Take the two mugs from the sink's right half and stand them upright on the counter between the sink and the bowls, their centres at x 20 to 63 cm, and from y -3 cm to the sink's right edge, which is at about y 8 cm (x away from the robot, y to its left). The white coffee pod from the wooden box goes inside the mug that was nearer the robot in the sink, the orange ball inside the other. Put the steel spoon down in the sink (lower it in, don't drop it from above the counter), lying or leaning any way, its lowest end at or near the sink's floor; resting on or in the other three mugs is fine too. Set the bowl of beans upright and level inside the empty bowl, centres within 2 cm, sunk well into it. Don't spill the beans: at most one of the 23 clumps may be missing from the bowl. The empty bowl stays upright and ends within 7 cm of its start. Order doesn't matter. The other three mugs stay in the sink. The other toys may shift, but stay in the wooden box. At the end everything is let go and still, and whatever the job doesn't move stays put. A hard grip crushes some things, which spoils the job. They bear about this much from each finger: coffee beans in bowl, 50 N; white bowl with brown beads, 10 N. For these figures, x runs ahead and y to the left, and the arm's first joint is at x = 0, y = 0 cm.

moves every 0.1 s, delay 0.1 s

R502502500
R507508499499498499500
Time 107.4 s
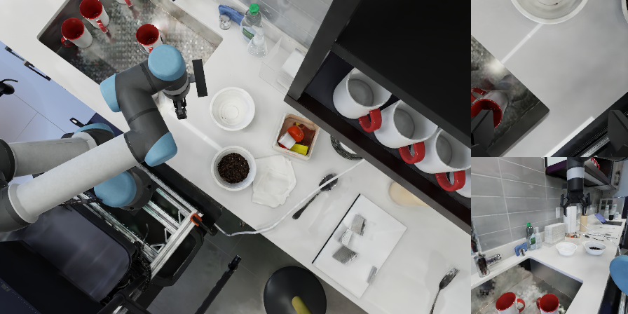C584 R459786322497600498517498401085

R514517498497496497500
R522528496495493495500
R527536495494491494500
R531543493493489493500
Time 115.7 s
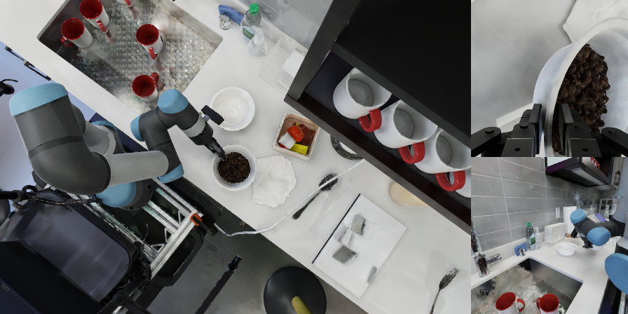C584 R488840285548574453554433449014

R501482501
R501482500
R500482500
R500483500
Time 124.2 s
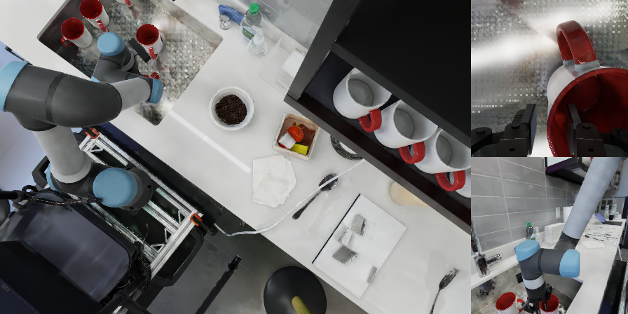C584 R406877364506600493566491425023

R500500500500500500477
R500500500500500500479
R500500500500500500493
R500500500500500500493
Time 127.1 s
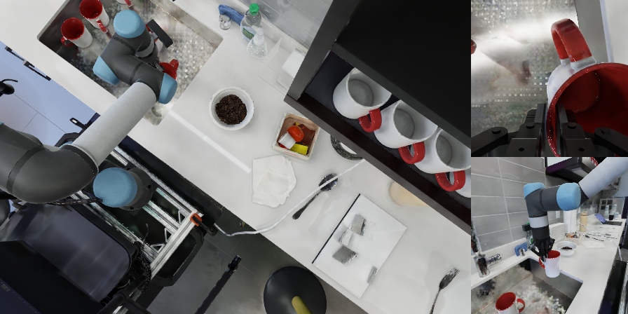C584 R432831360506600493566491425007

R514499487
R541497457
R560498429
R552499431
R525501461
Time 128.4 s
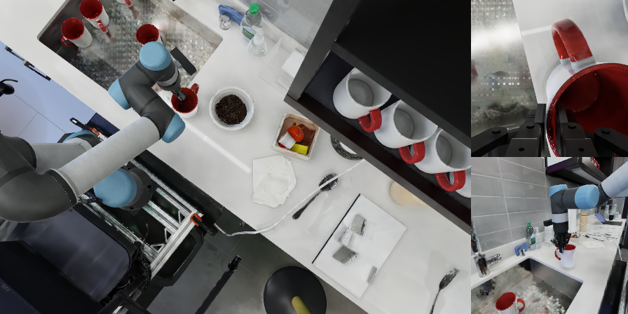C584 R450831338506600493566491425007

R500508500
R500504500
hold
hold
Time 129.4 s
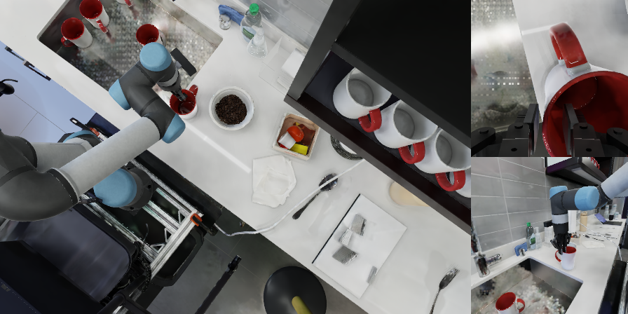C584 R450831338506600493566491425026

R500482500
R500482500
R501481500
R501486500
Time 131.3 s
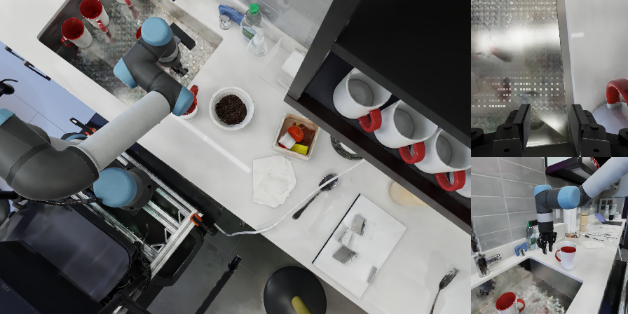C584 R447834366502600499576498435032

R458568588504487506500
R451571578504488506500
R450567563503489505500
R456557545502492504500
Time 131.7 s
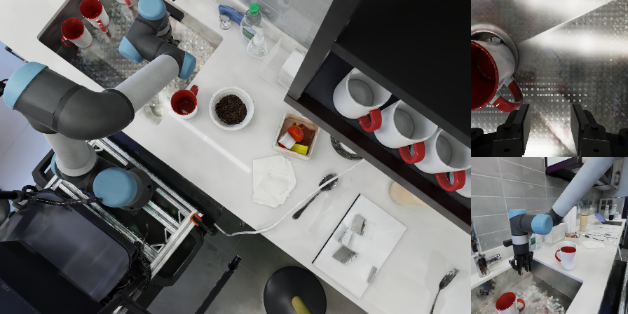C584 R431858395495600504585506448032

R470538527501495503500
R486519512
R496506503
hold
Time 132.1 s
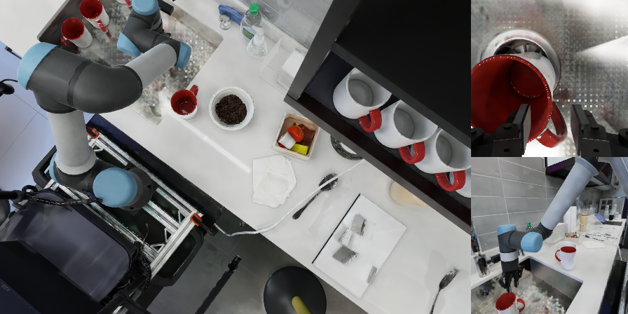C584 R424867401492600504587509452032

hold
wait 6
R500511502
R499531505
R499539506
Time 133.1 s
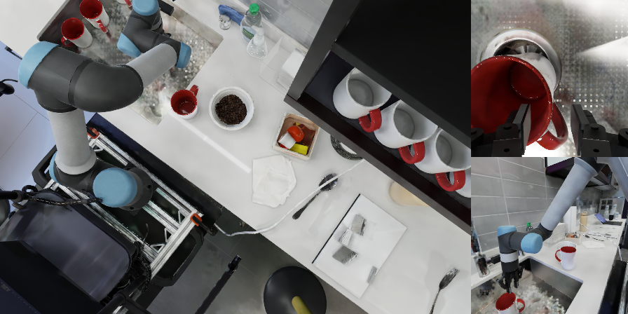C584 R424872402492600504587509452032

R499526504
R500508502
hold
hold
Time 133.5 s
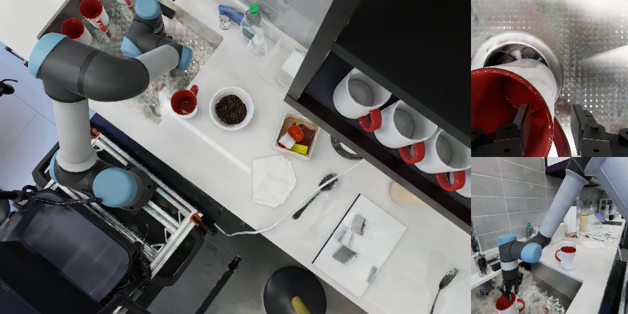C584 R424878403492600504587509452032

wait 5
R500500500500500500469
R500500500500500500469
R500500500500500500471
R500500500500500500487
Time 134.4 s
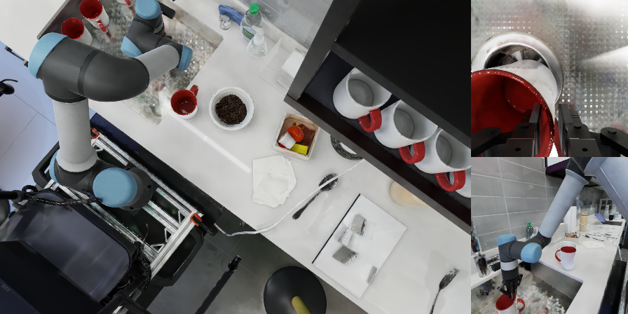C584 R424878403492600504587509452007

R500500500500500500493
R500500500500500500493
R500500500500500500493
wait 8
R509492497500502500493
R532471490500506500493
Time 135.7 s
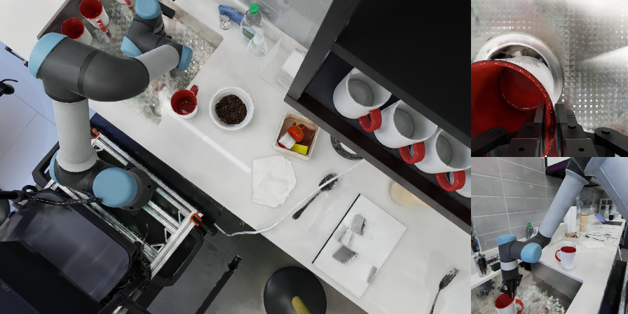C584 R424878403492600504587509452007

R562441477500511500493
R585416461500516499493
R593403443500519499493
R586403430500520499493
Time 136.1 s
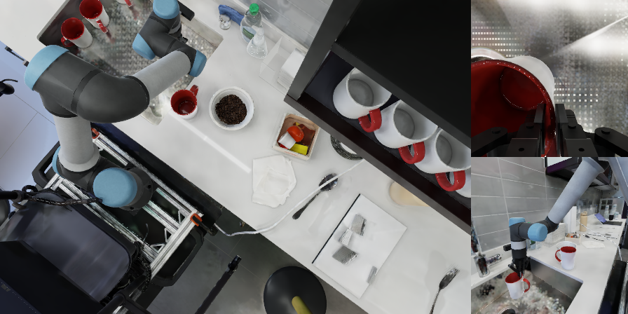C584 R450853391493600505577508437008

R570413425501518500493
R549431433501515500493
R528455453501510500493
R511479477500504500493
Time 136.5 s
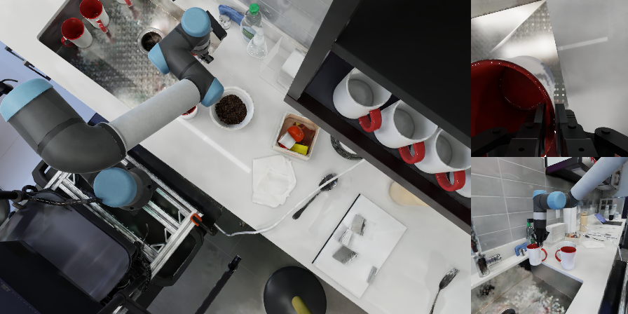C584 R470827367494600507562509422008

R502494493
hold
hold
hold
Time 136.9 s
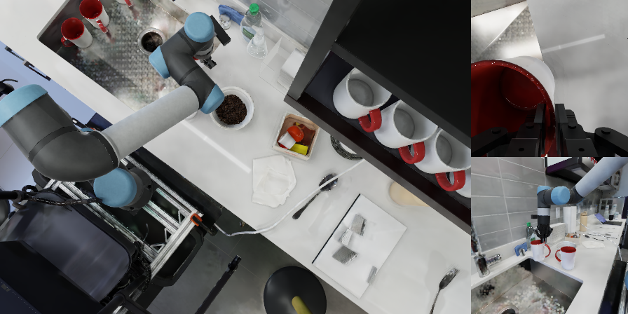C584 R471826366494600507562509422008

R517504488500504499493
R548514464500511499493
R560518452500514500493
R540513466500509500493
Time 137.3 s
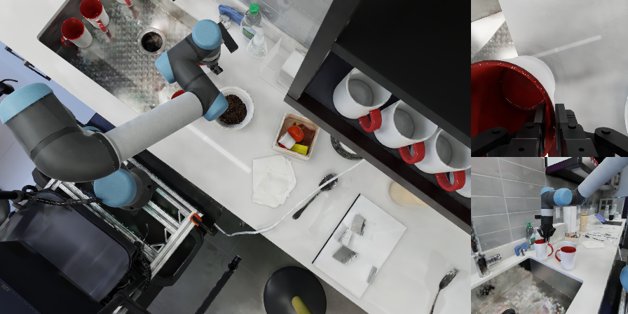C584 R484829356495600507554509416008

R512505489
hold
hold
hold
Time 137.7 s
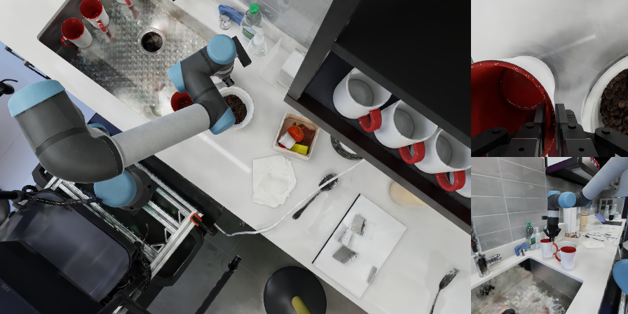C584 R487830353496600507552509415008

R500504500
R500509500
R500511500
R500508500
R500503500
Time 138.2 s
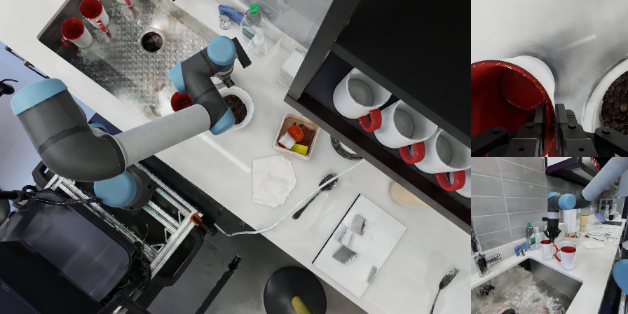C584 R487833353496600507552509415008

hold
hold
hold
R500494500500500500540
R500488500500500500540
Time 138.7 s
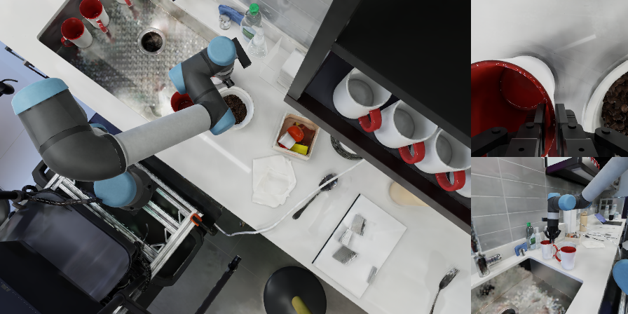C584 R486833353496600507552509415008

R500483500500500500540
R500482500500500500537
R500481500500500500524
R500481500500500500511
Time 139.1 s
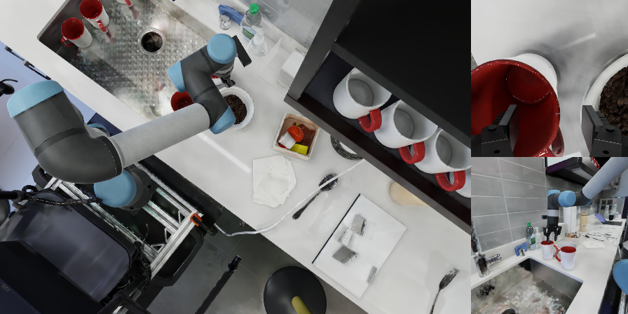C584 R486828353495600507552509415058

R501481500
R501485500
R501490500
R500495500
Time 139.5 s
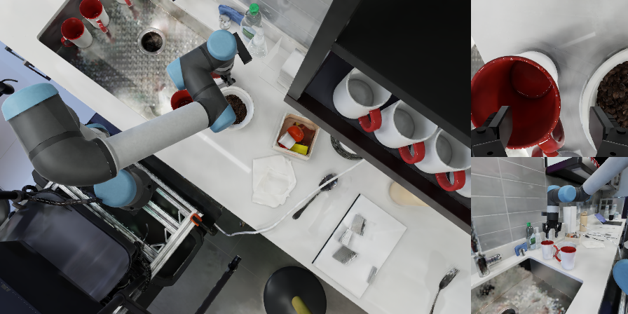C584 R486824353495600507552509415058

R501496500
R501497500
R500498500
hold
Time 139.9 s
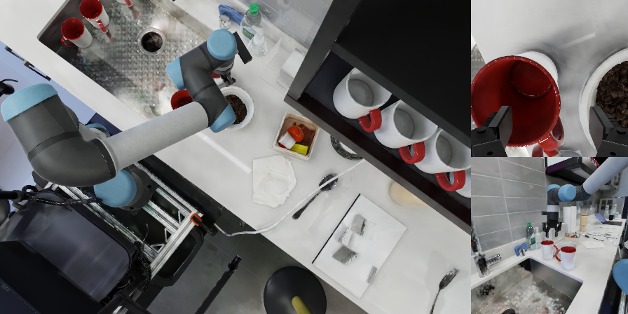C584 R487823353495600507552509415058

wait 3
R505501498
R517502491500498499500
R536503481500496498500
R554505469499493498500
